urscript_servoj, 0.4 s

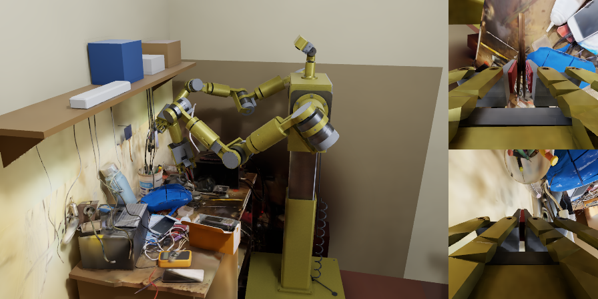R joints -28 97 -131 50 49 -57 -21, 758 -58 301, 46 61 -65, -81 59 -2, 0. L joints -139 -107 103 -73 -26 118 -160, 514 164 202, -11 -39 -91, 80 51 -31, 14. Camera 126 1768 928, 13 -93 -34, -99 -14 0
servoj([-0.4839, 1.6854, -2.2791, 0.8719, 0.8559, -0.9877, -0.3738]) # right
rq_move(255) # right
servoj([-2.4250, -1.8755, 1.8026, -1.2691, -0.4541, 2.0664, -2.7971]) # left
rq_move(210) # left

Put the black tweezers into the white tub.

servoj([-0.5849, 1.6339, -2.2843, 1.0439, 0.8540, -0.9908, -0.0971]) # right
rq_move(223) # left
